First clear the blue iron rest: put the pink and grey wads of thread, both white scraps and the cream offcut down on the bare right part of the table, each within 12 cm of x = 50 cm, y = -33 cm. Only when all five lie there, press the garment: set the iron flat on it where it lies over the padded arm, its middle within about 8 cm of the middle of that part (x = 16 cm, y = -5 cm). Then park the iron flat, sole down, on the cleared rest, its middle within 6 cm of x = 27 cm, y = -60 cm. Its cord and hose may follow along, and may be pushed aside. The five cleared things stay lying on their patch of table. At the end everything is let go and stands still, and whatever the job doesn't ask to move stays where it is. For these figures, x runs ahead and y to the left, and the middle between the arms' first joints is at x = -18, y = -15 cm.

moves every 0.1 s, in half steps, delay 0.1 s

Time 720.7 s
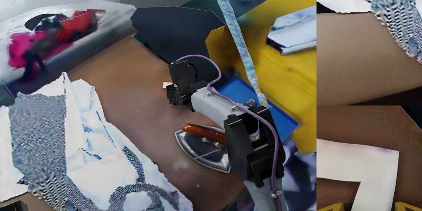C556 R517701402495577564599498511050 L429628274483589543593499538093

R494500510503498506500
R493500508503498506500
R493500505501498505500
R494500503
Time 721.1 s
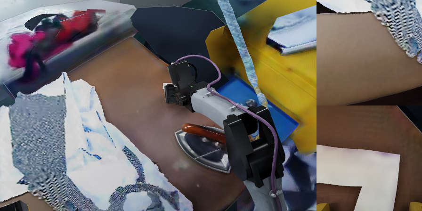C556 R517701403494576565599499510051 L429628274483589543593499538093

R496500502
hold
hold
hold
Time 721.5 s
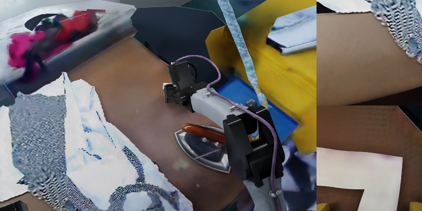C556 R516701403493575565599500511051 L429628274483589543593499538093

hold
hold
R502482501
R502464501
R502442501
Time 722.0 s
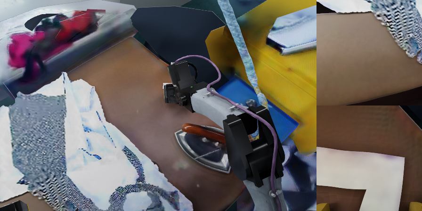C556 R516701403493576565599500511051 L429628274483589543593499538093

R502418501
R503388499
R502366497504500500500
R507348472502494501506
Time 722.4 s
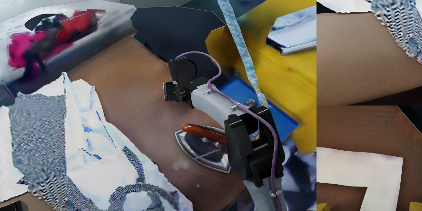C556 R516698402493578562599500512051 L429628274483589543593499538093

R505356475506494501506
R508340458505488503500
R510342439502484501500
R515350417497480498500
